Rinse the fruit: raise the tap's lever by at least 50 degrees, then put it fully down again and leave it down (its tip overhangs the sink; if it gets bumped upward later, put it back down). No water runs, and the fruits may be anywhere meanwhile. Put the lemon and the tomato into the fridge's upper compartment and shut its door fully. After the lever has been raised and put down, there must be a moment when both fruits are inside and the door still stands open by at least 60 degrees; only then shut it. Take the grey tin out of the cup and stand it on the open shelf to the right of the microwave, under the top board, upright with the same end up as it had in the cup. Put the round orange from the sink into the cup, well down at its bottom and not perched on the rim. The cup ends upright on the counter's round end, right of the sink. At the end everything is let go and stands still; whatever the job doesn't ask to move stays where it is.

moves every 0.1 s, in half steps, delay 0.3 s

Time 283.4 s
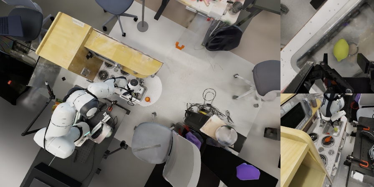C586 R483821273495598482465515592062e409674249

R513544514511506497500
R510540515511506499500
R510538515511506499500
R508536515509506498500
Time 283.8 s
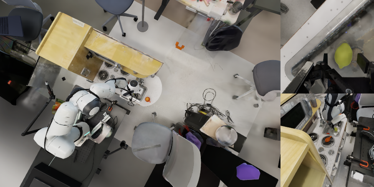C586 R483827272496598481464516592062e410679249

R508536515509506497500
R506538514509506497500
R506536514509506497500
R508530515509506498500
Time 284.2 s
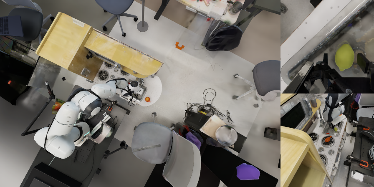C586 R483830272496598482464516592062e411682248

R508524515509508498500
R508520515511508499500
R506518514511508499500
R506516514509508498500
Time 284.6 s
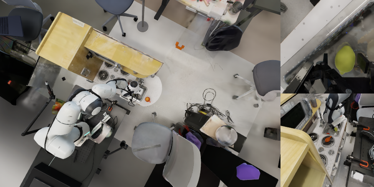C586 R483832271496598481463516592062e411684248

R505514512509506498500
R503510509505504497460
R502506507502502499460
R499502504500500500460
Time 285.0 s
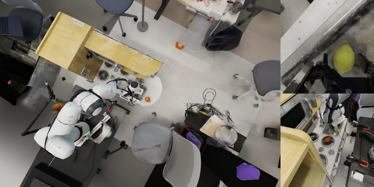C586 R484834273496599485466513593062e412685248

R499500502500500500460
R498498499500500500461
R499500498500500500463
R499500498500500500463
